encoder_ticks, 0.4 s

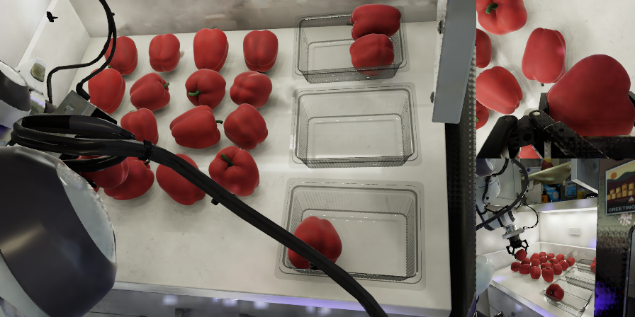R joints 15 0 15 -128 -24 120 -3, 470 179 158, 9 -34 -94, -69 65 -30, 76. Camera -34 -200 848, 57 18 -80, 1 -98 -21
2215,2044,2216,593,1780,3413,2010,76

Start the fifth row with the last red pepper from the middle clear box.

2242,2079,2242,587,1799,3469,2045,35
